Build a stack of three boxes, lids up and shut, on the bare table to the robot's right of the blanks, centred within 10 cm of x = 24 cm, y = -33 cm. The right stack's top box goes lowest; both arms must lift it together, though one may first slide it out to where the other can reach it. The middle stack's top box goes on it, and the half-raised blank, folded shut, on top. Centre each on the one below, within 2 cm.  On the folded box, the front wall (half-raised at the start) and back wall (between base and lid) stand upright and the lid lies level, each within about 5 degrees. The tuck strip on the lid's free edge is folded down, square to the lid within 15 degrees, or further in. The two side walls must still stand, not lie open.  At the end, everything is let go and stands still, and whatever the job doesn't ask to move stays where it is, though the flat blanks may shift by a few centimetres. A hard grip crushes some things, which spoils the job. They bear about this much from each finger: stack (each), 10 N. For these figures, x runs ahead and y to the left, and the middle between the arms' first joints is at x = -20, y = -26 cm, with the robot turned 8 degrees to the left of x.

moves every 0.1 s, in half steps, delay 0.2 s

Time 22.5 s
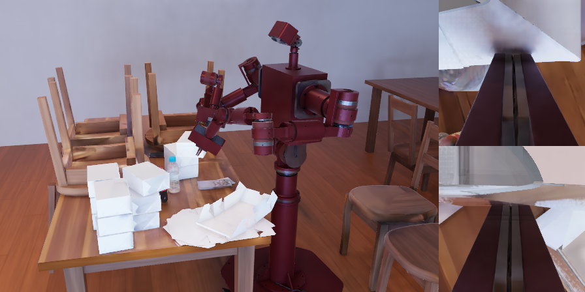C521 R481682745478592469403482517000e480672805 L472681702465577554585550484000e532612601

R504512478502502501500 L504512478494498500500
R502510482 L502510484
R502512484 L500510483497498503500e506512489
R503514480501500498500 L501514479495498502500e507514487
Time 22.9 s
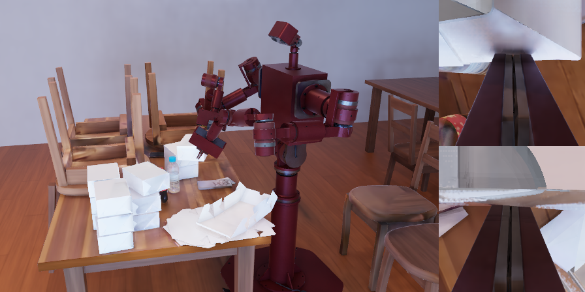C521 R482684741477593470403482517000e480672803 L473684698464578551585549484000e533613599

R502512484 L502512484
R502512484 L502510484496498501500
R501516479502502501500e516512480 L503514480493496502500
R502512484e516512480 L502512484
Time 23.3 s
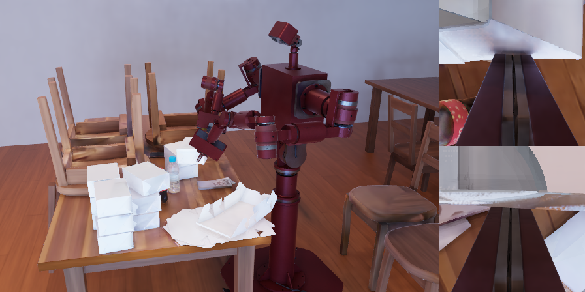C521 R482686737477593470403482518000e481673801 L473686694463579548585550484000e533614597

R502512484503500499500 L499512485497498501500
R501516479 L500516481496496501500
R502514484 L502514484
R501514485502502501500 L500512483496498501500
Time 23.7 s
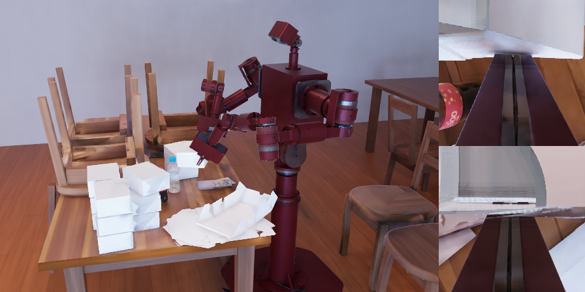C521 R482689733478593472403482518000e484675798 L473689690461581544585550484000e534615596

R500516481e517512483 L500514481493498502500
R502512484e518512485 L501512485
R502514484 L499514485496498501500
R502518482503502499500 L498518482495498502500
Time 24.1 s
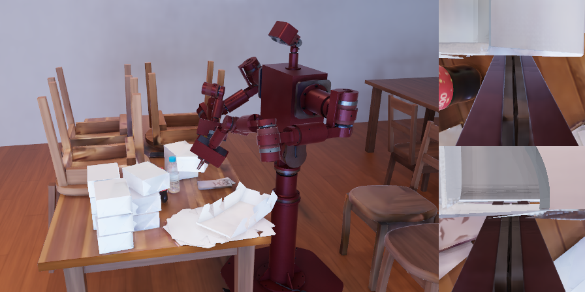C521 R482692730477594473403482519000e486676796 L474691686460582540585550483000e535616594

R501514485 L498514487
R501516485 L498514487496498501500
R500520483502502501500e521514488 L498518482
R498514487e522512487 L498516487496500501500
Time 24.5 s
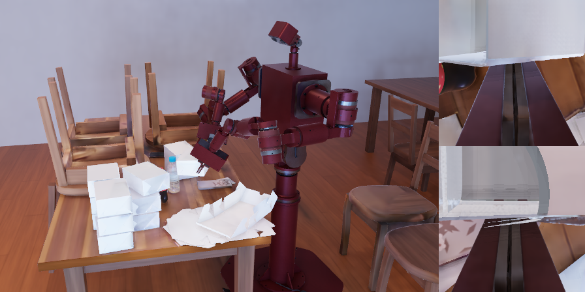C521 R483695726477594474404482519000e488678794 L473695683458583537585550483000e535617593

R500516487 L496516488
R499520485501502498500 L495520485496500501500
R500516487 L498516489
R500518487502504501500 L495516490497500501500
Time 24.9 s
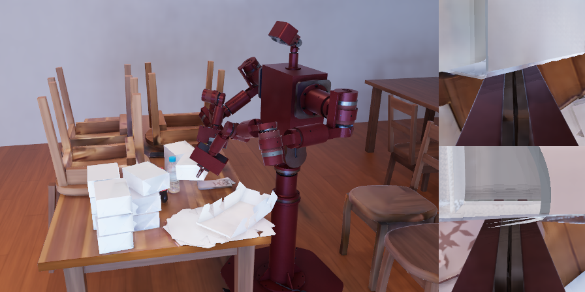C521 R482699722477594475404482521000e491680792 L473699679458584534585550481000e536619593

R498522487 L494522487497502501500
R500516489 L495518490
R498518489500504500500e517510493 L494518492497500501500
R498524489e520512492 L491522488496502501500
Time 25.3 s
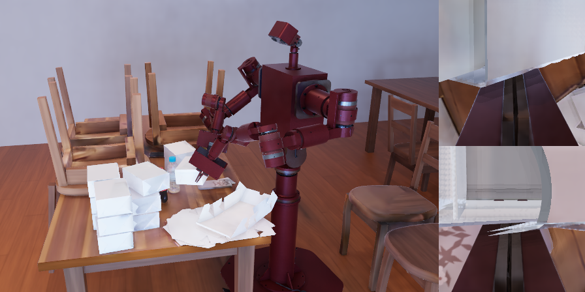C521 R482703720477594477404482522000e493681791 L472702677458584533584550480000e536620593

R499518491500504500500 L494518492
R496518492503504499500 L494518494497502501500
R497522490503504499500 L490522492
R498520493 L491518495500502500500
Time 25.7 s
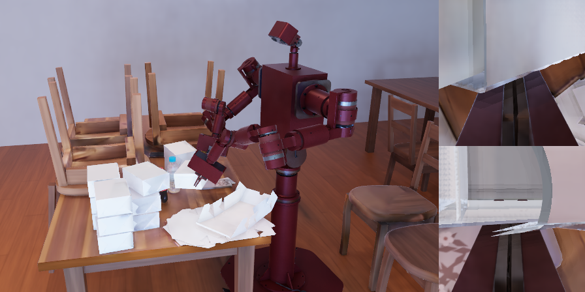C521 R482708718477595478405482525000e496683790 L470707675458585531584550477000e536622593

R498518493500504500500 L493518495500504500500
R498518495 L493518495
R498516495500504500500 L492516497500502500500
R498514495 L492514497
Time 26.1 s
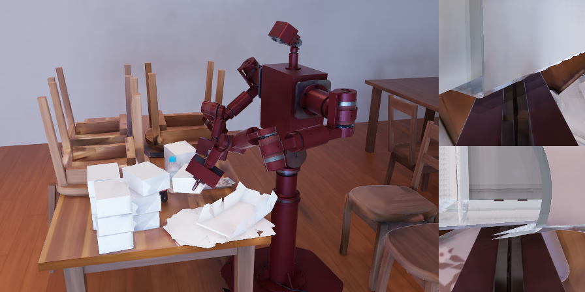C521 R481711716476595479405482527000e497683790 L468711674458585532583550476000e535624594

R498512495500502500500 L495512496500504500500
R497510497500502500500 L495512496
R497510497499504502500 L494510498
R499510497 L496510499
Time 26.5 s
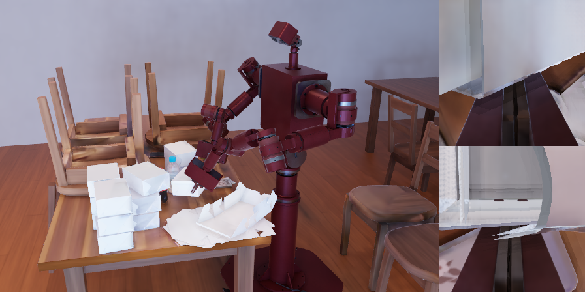C521 R481714715476595479406482529000e498684790 L467714673459585533583550474000e535625595

R499510497 L496510499500502500500
R499508497 L496508499
R498506499500502500500 L496506499
R499506497 L498506499500502500500
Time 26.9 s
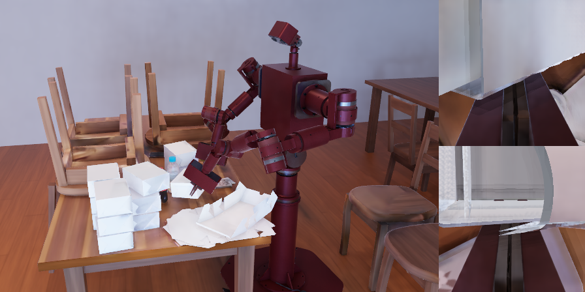C521 R480716714475594479406481530000e499685790 L466716672459585533582550473000e535626595

R499506497 L498506499
R498506499 L496506499
R498506499500502500500 L498504499
R498504499 L498504499500502500500
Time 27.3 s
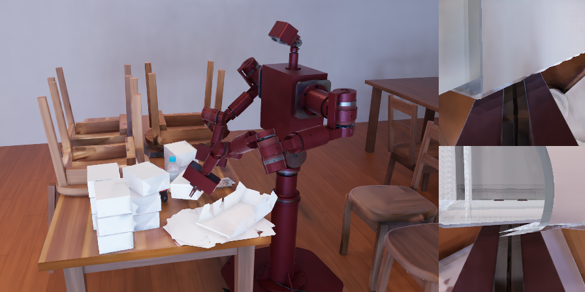C521 R480717714475594479407482531000e499685790 L466717672460585533582550472000e535626595

R499504497 L498504499
R499504497 L498504499e503510499
R500504500 L498504499e503510499
R500504500500502500500 L499506497
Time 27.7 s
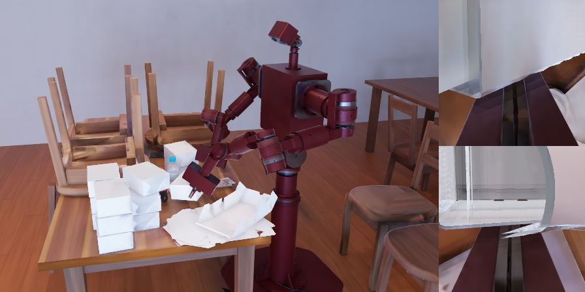C521 R480719713475595480407482532000e500685790 L465718672460585534582550471000e535626596

R499504497 L498504499
R499504497 L498504499500502500500
R498504499 L498504499
R498504499 L498504499
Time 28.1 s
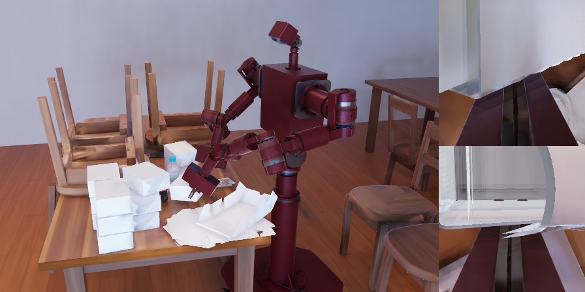C521 R480719713474595480407482532000e500686790 L465719672460585534582550471000e535628596

R498504499 L498504499
hold
hold
hold
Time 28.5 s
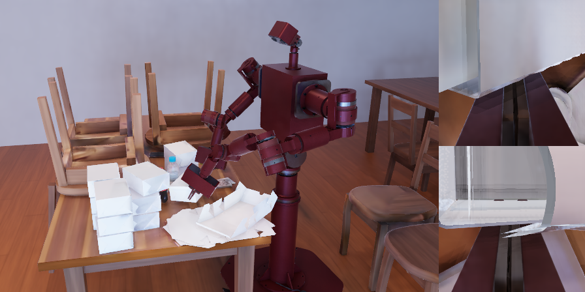C521 R480720713474595480407482532000e500686790 L464719671460585534582550471000e535628596

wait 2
R500506500 L500506500
R501510498 L501510503
R500512500 L501512503
R502514501 L501514503
R501512503 L501514504
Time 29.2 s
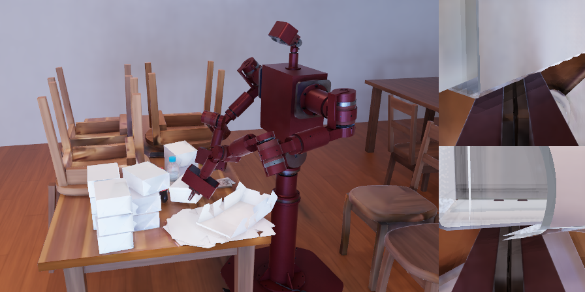C521 R480722713475595480407482533000e501686791 L464721672460585534581550470000e535629596

R499512504 L499512504
R496512505 L498510506
R495510507 L497510508
R497508508 L495508507
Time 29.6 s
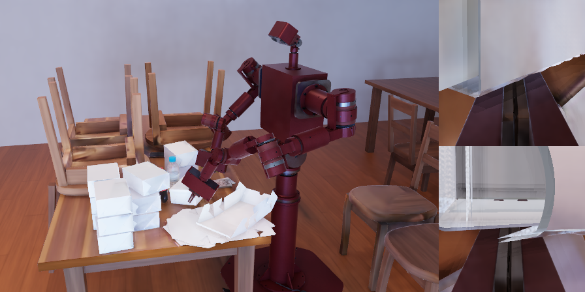C521 R480725714475595480407482533000e502687793 L464724672460585534581550470000e535631598

R498506506 L496506505
R499504504 L499506504
R499504502 L499504502
R500506500 L500504500
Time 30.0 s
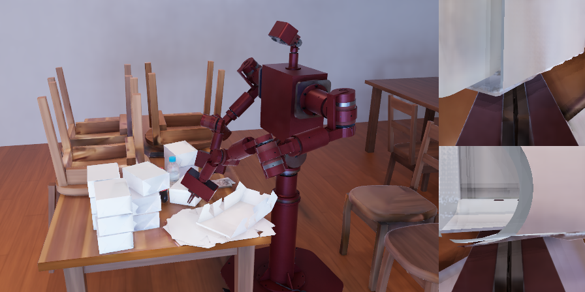C521 R479726715474595480407482533000e502688794 L464725674460585534582550471000e534632599

R500506500 L500504500
hold
hold
R502500505 L498502495
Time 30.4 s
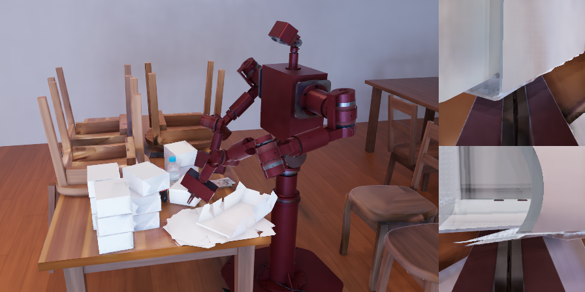C521 R479727715474595480407482533000e502688795 L463726674460585534581550471000e534632599

R504500512 L496502488
R505498515 L497496486
R505494515 L495494485
R504488512 L494488487
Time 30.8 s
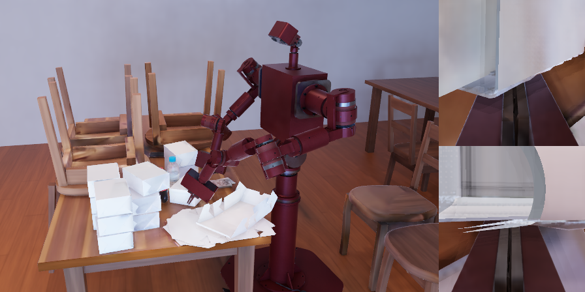C521 R480726716474594479407482533000e502688795 L463726673460585535581550471000e534632599

R503482510 L495480490
R502476507 L498476493
R501474504 L498474495
R500484500 L498482495
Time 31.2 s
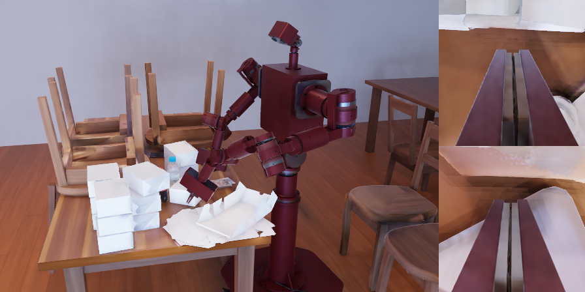C521 R481724718474594480407482533000e502688796 L463723671461585535582550470000e534630598

R500484500 L499482496
R501476503 L499476496
R501472503 L497472497
R501476503 L499476496
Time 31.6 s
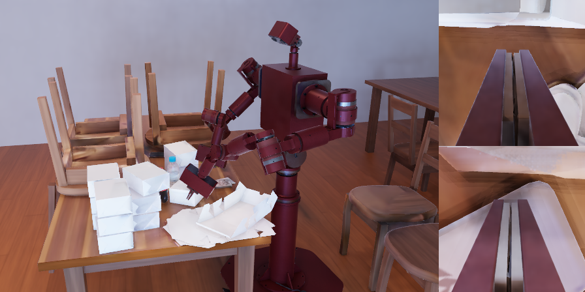C521 R480719719474595480407482533000e500687795 L463718671461585535582550471000e534626596

R499476502 L499476496
R499474502 L499474497
R500472500 L499472497
R500474500 L499474497
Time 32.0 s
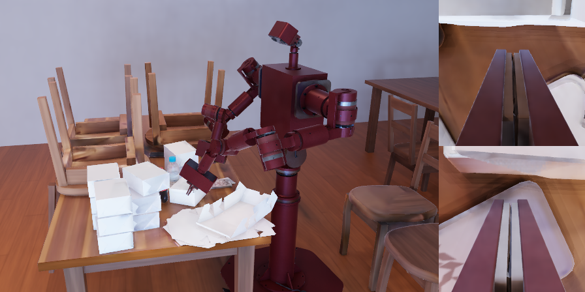C521 R480713719474595480407482533000e498685793 L463712671461585535582550470000e535622595

R500486500 L499486497
L499498497
hold
hold
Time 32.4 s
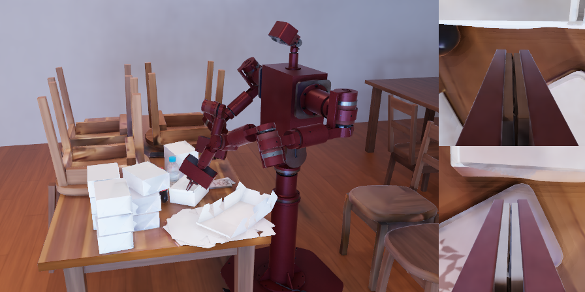C521 R480710719474594480407481533000e497684791 L463709671461585535581550471000e535620595

Le500502500
L502498501498496499500e502512501
L505496504496490499500e502524501
L502494505496484501500e504536501
L497488501497478503500e506544502
L492480493498472506500e510552501
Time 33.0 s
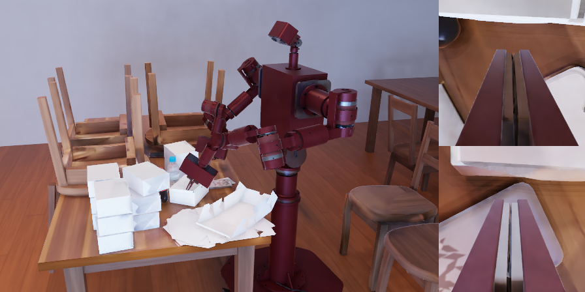C521 R480710719474595480407482533000e497684791 L463708671458586530584549476000e535625595

L483468483499464508500e511556504
L479460471502456511500e513560505
L475452457505450515500e518560504
L473448444507448515500e519558507
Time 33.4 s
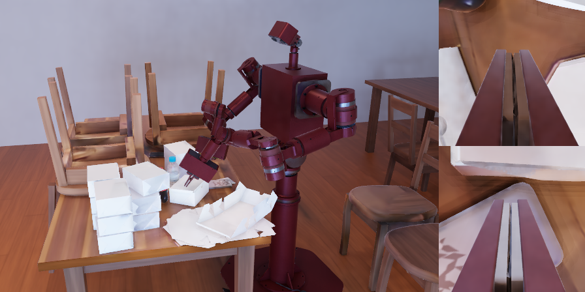C521 R480710719474595480407482533000e497684791 L459701667446583516584555500000e538636595

L480450438509448516500e520554505
L486454433511450517500e520548505
L493462438512456515500e518540504
L499472451509466510500e513530505
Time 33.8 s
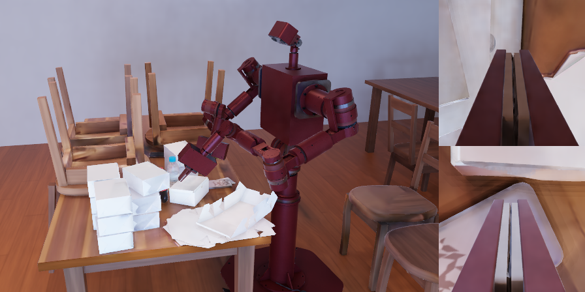C521 R480710719474595480407482533000e497684791 L454689654433574498569563536000e541647596

L500484470504480506500e507516505
L500496489501492503500e502506501
hold
hold
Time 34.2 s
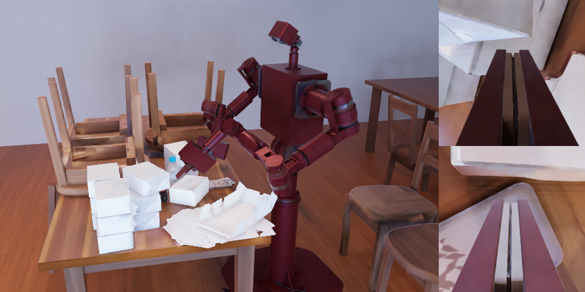C521 R480710719474595480407482533000e497684791 L454685647430571490558564550000e543651597

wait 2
R499496496500496500500e497496497
R500482483499482502500e487488493
R499464468496464505500e474478491
R498448457494450506500e465470490
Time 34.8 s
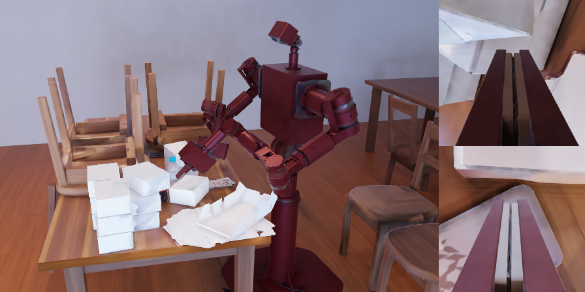C521 R480708718475594479406481527000e495682790 L454685647430571490558564550000e543652597

R502438454493444508500e462464486
R505436455492444510500e462460486
R506438460492448512500e464462489
R506450470494460511500e474468491
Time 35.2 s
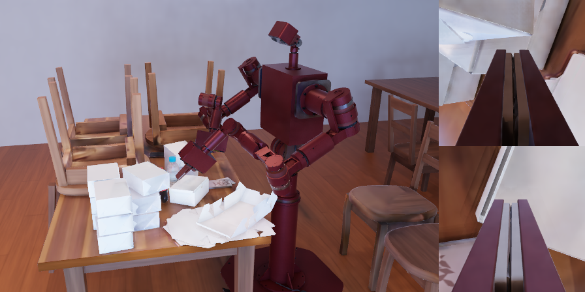C521 R482695707482592464404476487000e489676787 L454685647430571490558564550000e543652597

R504470482498476506500e484480492
R501488492499490502500e494492498
hold
hold
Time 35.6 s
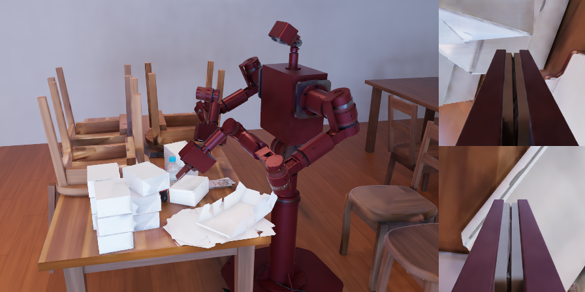C521 R482689704485590459409471470000e484671786 L454685647430571490558564550000e543652597

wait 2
R497502497e499500502
R489502490498494499500e497498503
R474502478497486501500e491494507
R460504469495480502500e485488507
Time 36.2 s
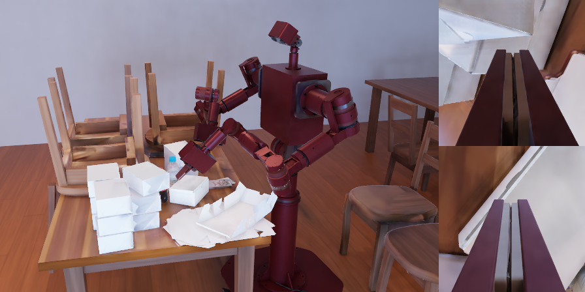C521 R481689702486590458410470467000e483670786 L454685647430571490558564550000e543652597

R448504462492478504500e481484510
R434504459491478507500e480480510
R419502458490478509500e478478509
R407498462488480510500e477476511
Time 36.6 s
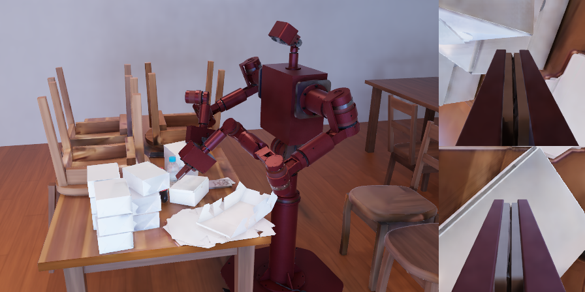C521 R472689695490587452417466455000e481668787 L454685647430571490558564550000e543652597

R398496465485484514500e478478513
R391494473486486516500e479478512
R385490482485490518500e479476512
R386488491486494521500e481478512
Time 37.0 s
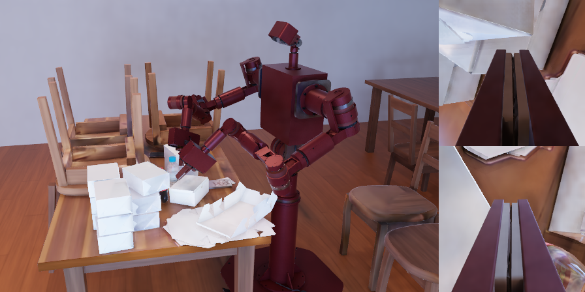C521 R449689686490580441430452446000e475662790 L454685647430571490558564550000e543652597

R396490501489496519500e484480509
R409490504492500516500e487484508
R432490505493500513500e490486505
R460494505495500507500e492490506
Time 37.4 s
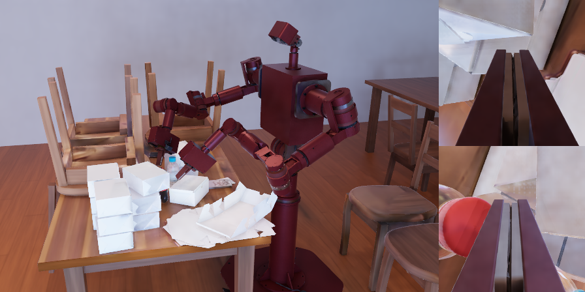C521 R426687686481573434440439449000e472659792 L454685647430571490558564550000e543652597

R484500503e494492506
Re494492506
Re494492506
Re494492506
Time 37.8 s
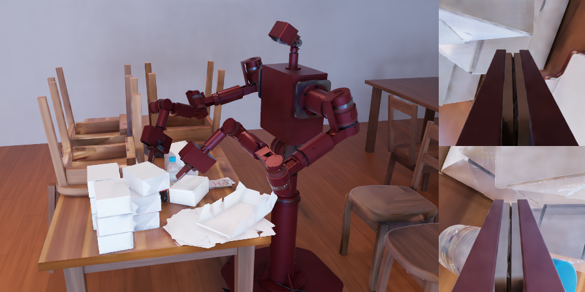C521 R421687686479571433442436450000e472658792 L454685647430571490558564550000e543652597

Re494492506
R493504495504504501500 L491506495
R487508489505508504500 L483512489
R486508485505508504500 L481514489
R486508485503508503500 L481514489498500499500
R488508487503506503500 L483512489
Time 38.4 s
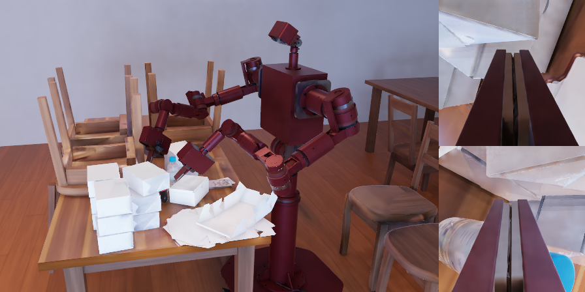C521 R418688685474572436441436451000e473658788 L451687646430571490558564550000e543652597

R488510487503504503500e516500467 L484512490
R486510485503504503500 L483512489499500497500
R488510485504504501500 L484512490
R490510488504504501500 L486510493
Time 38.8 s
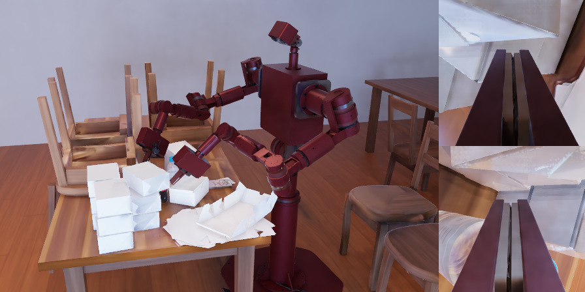C521 R415689682470573439441435452000e476657782 L448690643431572489559564549000e543652597

R490508488503504503500 L486508491498498499500
R491508490 L488508492
R493506491502502501500 L491506495
R499502491 L493504502
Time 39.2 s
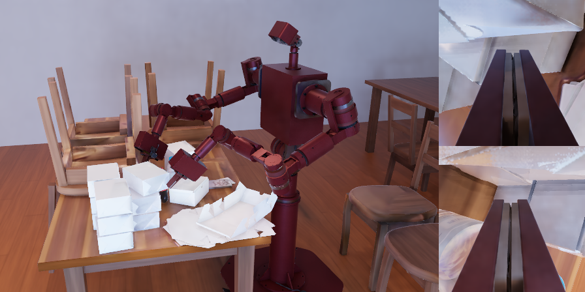C521 R412692679467574441440436452000e478656777 L445692641432572487559564549000e543651598

R508500490 L492502510
R506500494 L495500507
R504500495 L496498505
R505500493e514504486 L494500506
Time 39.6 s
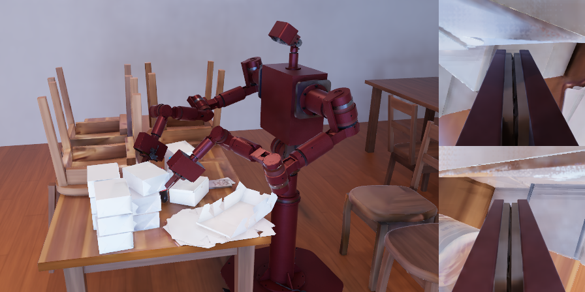C521 R412692678467574442441436452000e480656774 L443693642432572487559564549000e542651599

R504500495e516506485 L496500505
R504500495 L497500503
R503502497 L496500505
R503500497 L496498505
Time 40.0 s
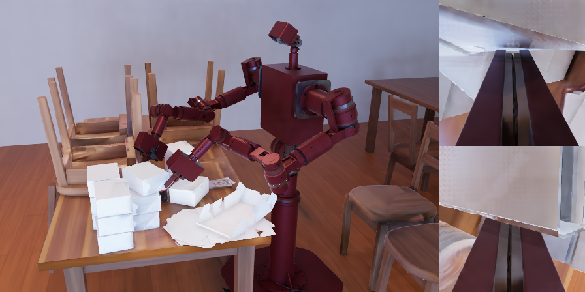C521 R413691676466574442441435452000e481656772 L443693642432572487559564549000e541651600

R503500497 L497498503
hold
hold
R500494500 L500494500
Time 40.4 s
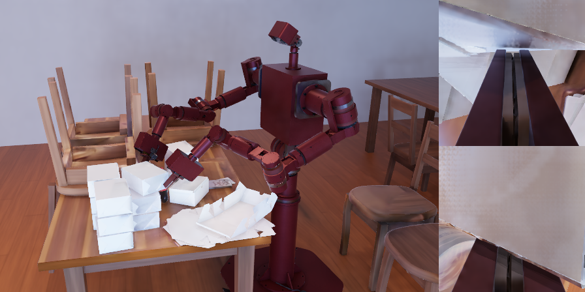C521 R413691676466574442441435452000e481656772 L442692643432572487559564549000e541651601

R500488500 L500488500
R500484500e508498488 L500484500
R500482500e508498488 L500482500
R503492499 L499490502
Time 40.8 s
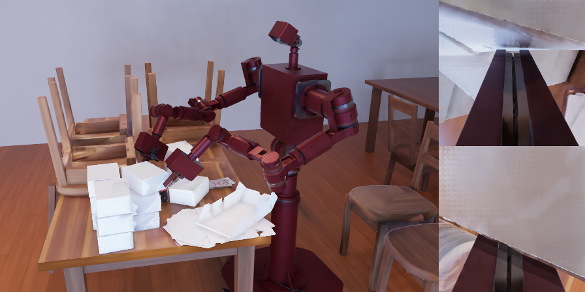C521 R413690677466575443440436452000e481656772 L442691643432572487559564549000e540650601

hold
hold
hold
hold
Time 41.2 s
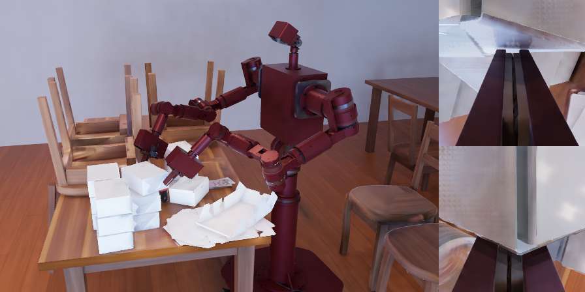C521 R413688676466574442441436452000e482655770 L442690643432572487559564549000e540649601

R500506500 L501506498
R499510502 L501512498
R499510502 L502510501
R500510500 L500508500
R500510500 L500510500
R500508500 L500510500
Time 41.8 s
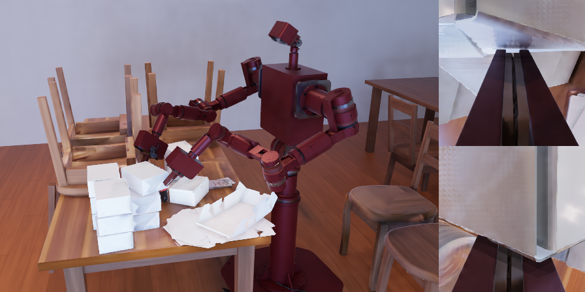C521 R413690677466574442441435452000e482656770 L442690643431572487559565549000e540650601

R501506498 L499506502
R503504497e512504490 L499502504
R503500497e513502488 L497500503
R503500497 L497500503
